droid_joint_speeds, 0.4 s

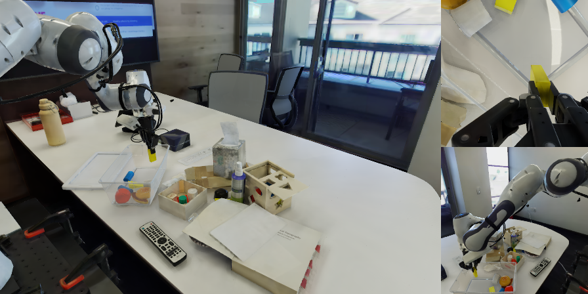R joints 16 62 14 -74 -22 135 43, 667 319 124, 4 -3 -100, 12 99 -3, 15. Camera 41 -599 649, 69 58 -43, 64 -77 -1

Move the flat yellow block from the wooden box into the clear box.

[0.02, 0.16, -0.02, 0.11, 0.00, 0.05, 0.00, 1.00]
